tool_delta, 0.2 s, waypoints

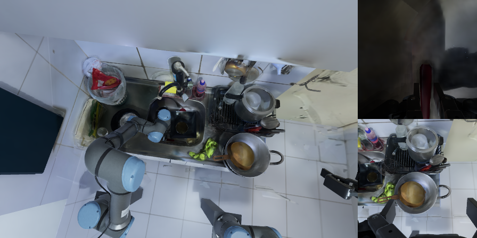R 437 508 1, 5 87 49, 99 1 -12, 88. L -98 1284 248, -5 96 -27, 16 27 95, 20. Camera 1312, 0 96 29, 100 0 0

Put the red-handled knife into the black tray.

R500500500 L500500503500500500500
